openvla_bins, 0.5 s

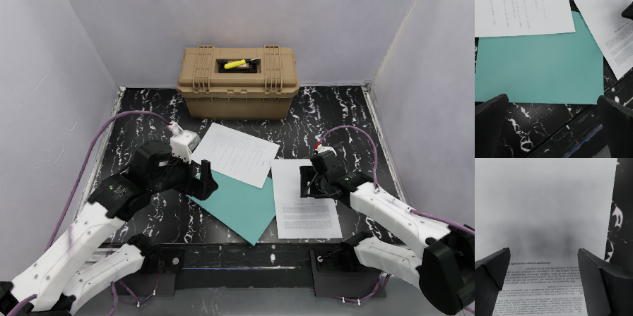R 262 108 853, 1 -1 100, 100 -2 -1, 72. L -98 57 700, 59 -18 79, 80 29 -53, 92. Camera 846, -2 -51 -86

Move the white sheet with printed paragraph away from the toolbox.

128 128 128 128 128 128 198 128 128 128 128 128 128 255
